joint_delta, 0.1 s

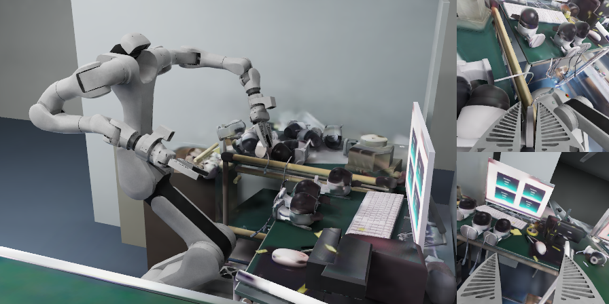R joints -155 5 5 -167 -21 -23 16, 369 -256 198, 94 0 -35, 12 -94 32, 119. L joints 151 80 -60 -105 -71 51 -34, 421 381 104, 40 -44 -80, -42 -87 27, 28. Camera 963 -1603 815, -32 88 -34, 94 35 0

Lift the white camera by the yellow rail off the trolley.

L496499502499501501499501
